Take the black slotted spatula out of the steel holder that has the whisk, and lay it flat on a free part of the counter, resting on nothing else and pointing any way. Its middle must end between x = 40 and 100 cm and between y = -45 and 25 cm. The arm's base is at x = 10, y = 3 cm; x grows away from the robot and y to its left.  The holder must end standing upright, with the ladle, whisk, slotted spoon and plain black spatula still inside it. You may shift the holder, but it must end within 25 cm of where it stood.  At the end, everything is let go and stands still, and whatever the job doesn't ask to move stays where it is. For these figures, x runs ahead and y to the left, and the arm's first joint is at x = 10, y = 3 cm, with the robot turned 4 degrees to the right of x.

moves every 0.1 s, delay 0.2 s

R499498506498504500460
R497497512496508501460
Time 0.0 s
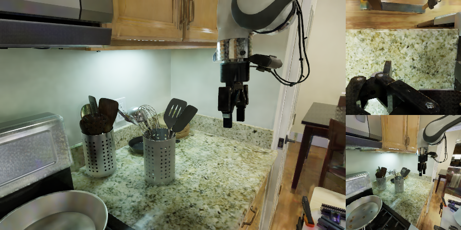C518 R543555387506598483441490420088e632459327

R495494522492515501460
R492491531489520502461
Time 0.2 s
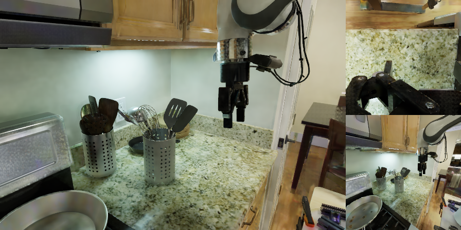C518 R543555387506598483440490421081e632459327

R489490537487523502471
R488489539486524502481
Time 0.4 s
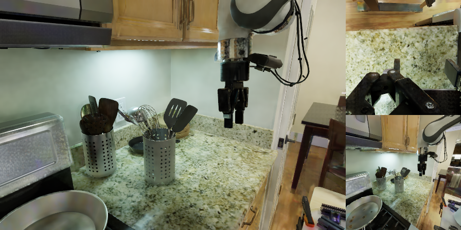C518 R542554390503598480435487425061e630458328

R487489539485524501491
R487489539484524500500
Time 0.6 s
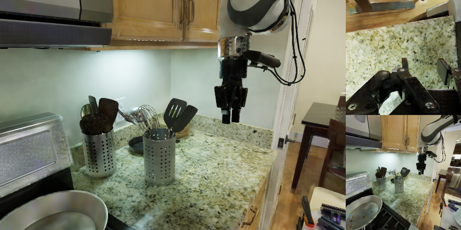C518 R541553396498597475427482434041e627457331

R486489539484524500500
R486490540484524500500
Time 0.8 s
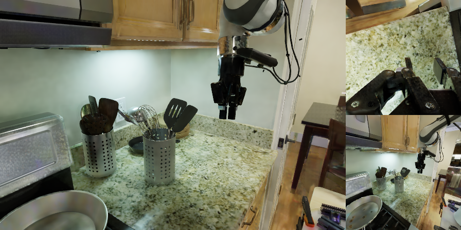C518 R540552401493595470421477444037e623456335

R485490541484524501500
R485491541484524501500
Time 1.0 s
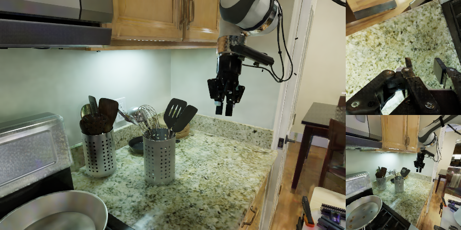C518 R539551407488593465415472456037e619456340

R485491541485523501500
R485491540485523501500
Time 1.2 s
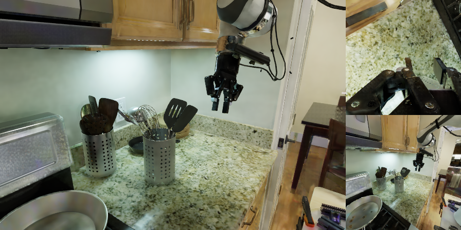C518 R537550413482590460411469468037e615456344

R485491540484523501500
R485492539484523501500
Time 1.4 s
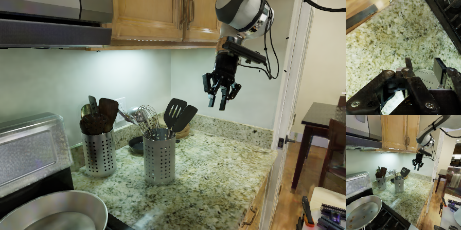C518 R535550419476587457408466481037e611456349

R486492539484524501500
R486493538484524501500
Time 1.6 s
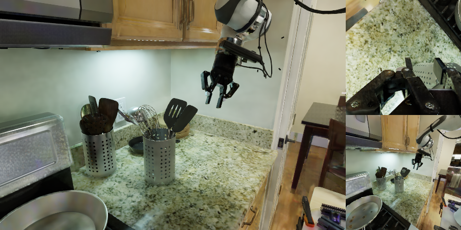C518 R533549424470584455407464494037e607456353

R486493536484523501500
R487493534484523501500
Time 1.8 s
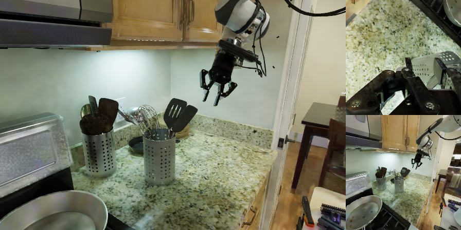C518 R531549430463581454408462508037e604457357

R487494533484523501500
R488494531485523502500
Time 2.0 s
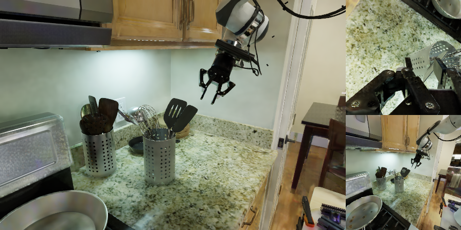C518 R530548435457577453410462521037e602459360

R491494522488516501500
R492494519488516501500
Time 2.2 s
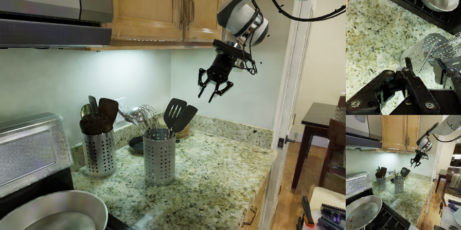C518 R528548440451574454413463534037e600460363

R492494517488516501500
R493494514489514502500
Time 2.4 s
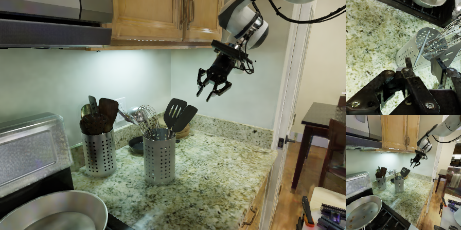C518 R527548443446571455417464543037e599460365

R495495514490515502500
R495496514490515502500
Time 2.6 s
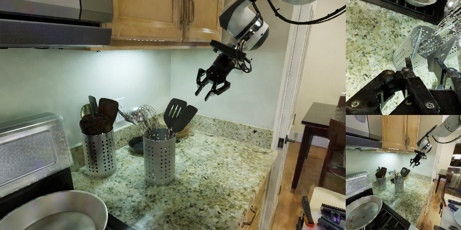C518 R526547445442569456421466551037e599461366

R495496514490515501500
R496498511492512501500
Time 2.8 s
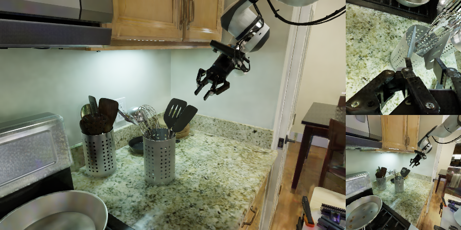C518 R525547447439566457425467557037e599461367

R495499511492514501500
R494500511491518501500
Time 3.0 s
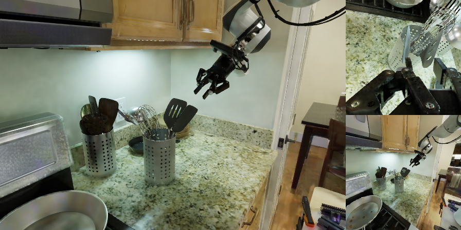C518 R525546448436564458429469563037e599461368

R495500509491517501500
R497500507490519502500
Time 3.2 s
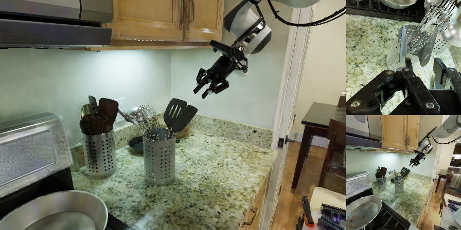C518 R524546449434563459431471566037e599461368

R498499505489521502500
R500498502491517502500
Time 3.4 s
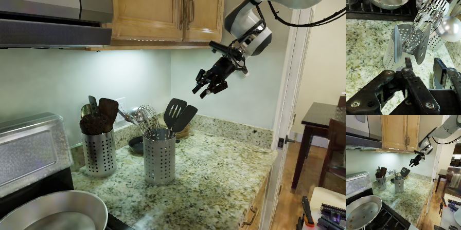C518 R523547451430561463438474574037e599461368

R501496498494511502500
R502494496496507502500
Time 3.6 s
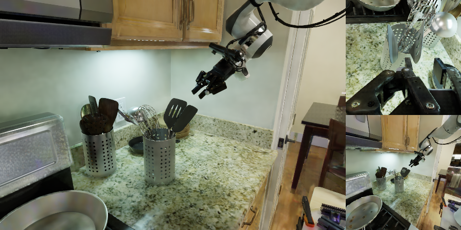C518 R523547453427559466445477580037e599461368

R501493497498505501500
R501494497498504501500
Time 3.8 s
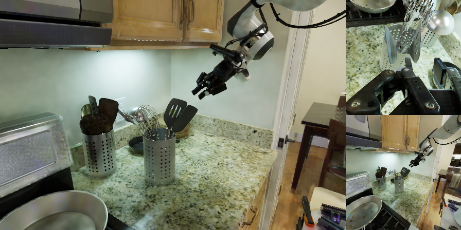C518 R523548453425558468448479583037e599461367

R501494498498504501500
R501495497499503501500
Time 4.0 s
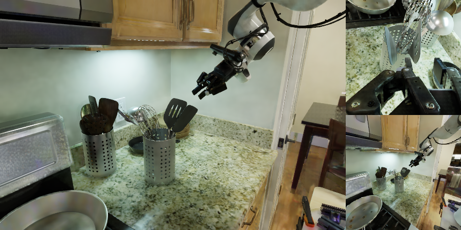C518 R523547453425558468449479583037e600461367

R501497498
R501499499
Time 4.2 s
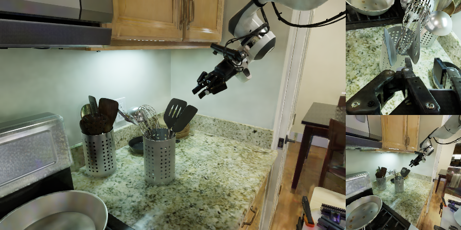C518 R523547452424557469451480585037e600461366

R500500500
hold
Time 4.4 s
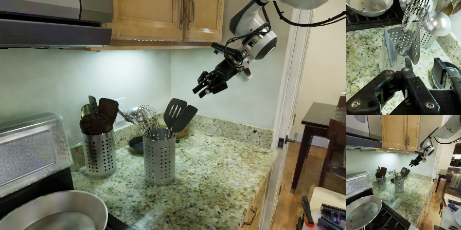C518 R523546452423557470452480585037e601460365

hold
hold
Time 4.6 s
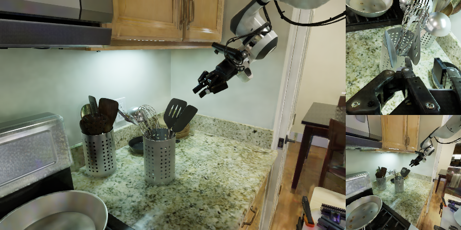C518 R523546452423556470452480585037e601460365

hold
hold
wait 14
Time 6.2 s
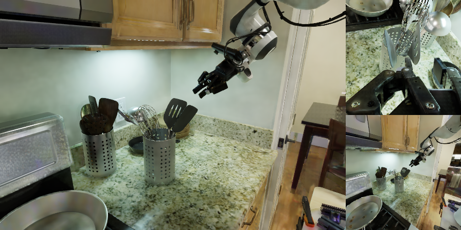C518 R523546452423557470452480585037e601460365

hold
hold
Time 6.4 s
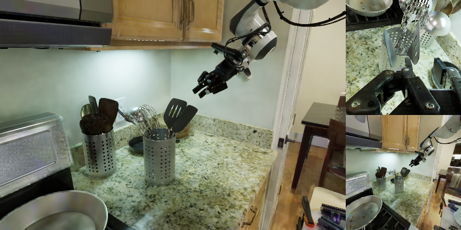C518 R523546452423557470452480585037e601460365

R493505497
R485511495
R476519493501499501500
R472524493
R473525492
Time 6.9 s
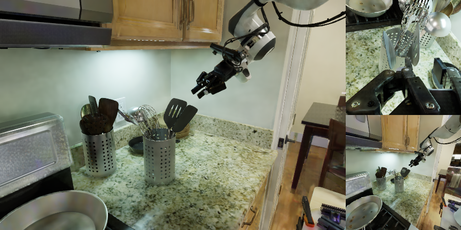C518 R521547452423556470452480585037e600460366

R481519494
R485515493
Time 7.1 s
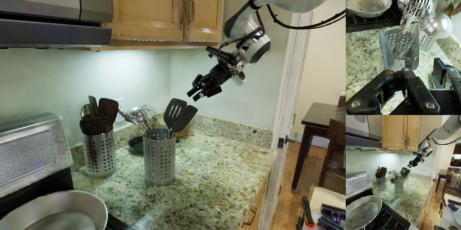C518 R517550451423556469452480585037e598461367

R488511494
R488509494
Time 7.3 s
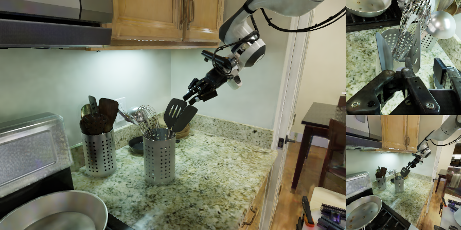C518 R513554450423556469451480585037e596462368

R489509493
R490509493
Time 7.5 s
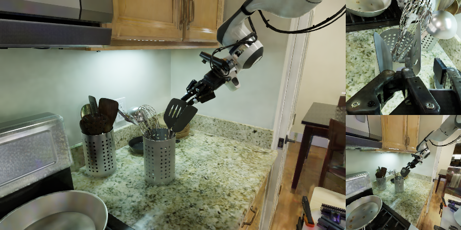C518 R511555450423556469451480585037e596462369

R491509493
R492508493
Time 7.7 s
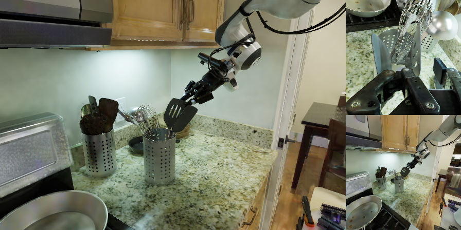C518 R510556449423556469451480585037e595463369

R493508493
R494507493
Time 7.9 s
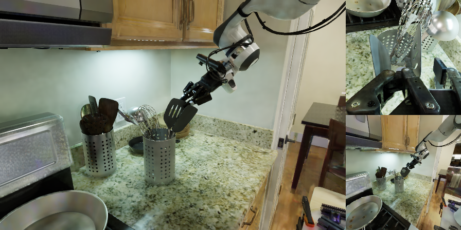C518 R508557449423556469451480585037e594463369

R496506494
R498504495
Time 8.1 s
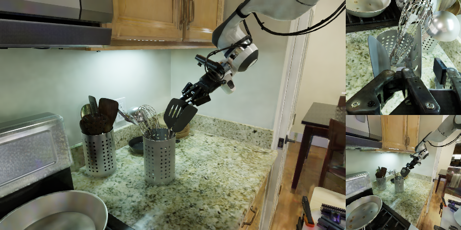C518 R507557448423556469451480585037e594463369

R500503495
R500503495
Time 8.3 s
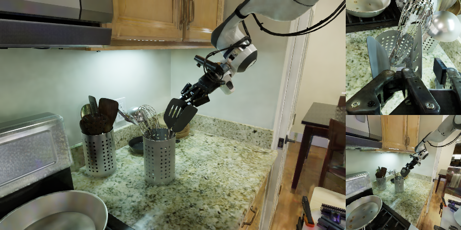C518 R507558448423556469451480585037e593463370

R500503495
R500503495
R501502495
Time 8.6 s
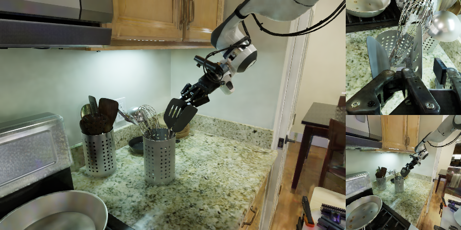C518 R507558448423556469451480585037e593463370

R501500496
R502498498
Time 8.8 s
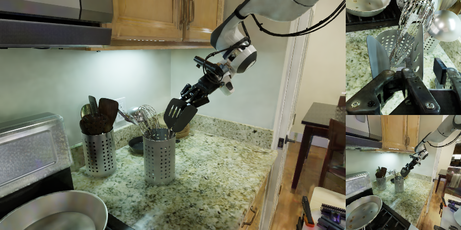C518 R506559448423556469451479585037e593463370

R503497499
R502496499
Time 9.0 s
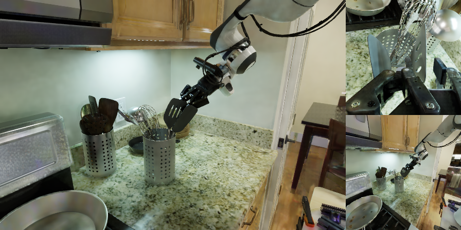C518 R506560447423556469451479585037e593463369

R502496499
R501497499
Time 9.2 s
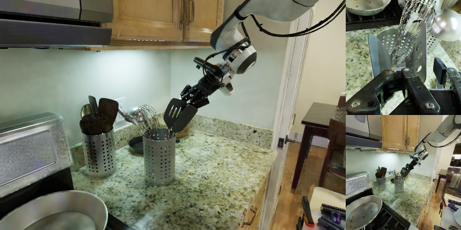C518 R506559447423556470451479585037e593463369

hold
hold
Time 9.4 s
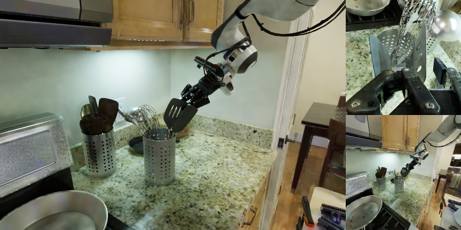C518 R507559447423556470451478585037e594463369

hold
hold
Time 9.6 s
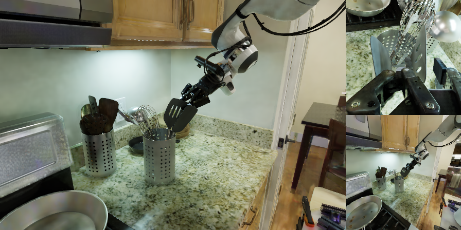C518 R507558447423556470451478585037e594463368

R500501500500500500464
R500501500500500500464
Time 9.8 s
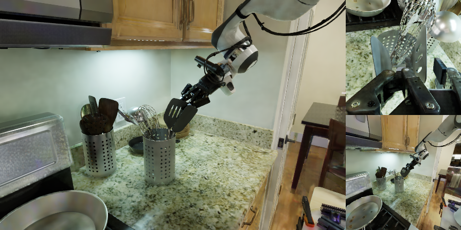C518 R507558447423556470451478585037e594463368

R500501500500500500466
R500500501500500500476
